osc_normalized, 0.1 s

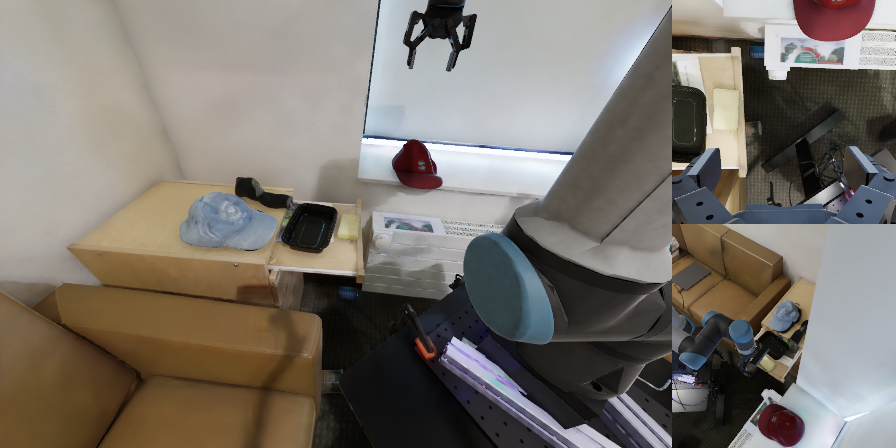R 510 -155 445, 0 -1 -100, -60 -80 1, 85. Camera 73 411 500, 62 -45 -64, -55 -83 5

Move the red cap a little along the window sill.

[0.080, -0.102, -0.054, 0.003, 0.001, 0.012, -1.00]
